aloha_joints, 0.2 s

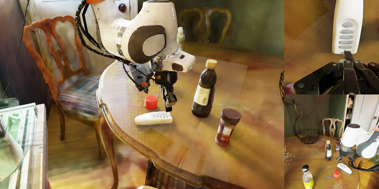R joints 5 21 -2 -141 -17 172 30, 511 42 52, 15 -3 -99, 19 98 0, 0. Camera 224 -419 456, 32 78 -55, 93 -37 1
[0.087, 0.374, -0.033, -2.458, -0.297, 3.003, 0.524, 0.00]

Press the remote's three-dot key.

[0.091, 0.379, -0.037, -2.460, -0.299, 3.013, 0.528, 0.00]
